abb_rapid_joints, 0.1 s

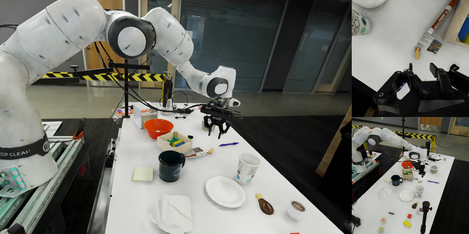R joints 8 54 13 -74 -14 128 -25, 718 217 102, 2 -1 -100, -76 65 -3, 46. Camera 355 -509 531, 18 90 -40, 98 -16 9
MoveAbsJ [7.6,53.6,12.9,-74.0,-14.3,128.3,-24.7], vmax, fine, tool0;
g_MoveTo 46.0;

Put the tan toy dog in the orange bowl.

MoveAbsJ [7.2,55.4,13.4,-71.4,-13.8,126.4,-26.6], vmax, fine, tool0;
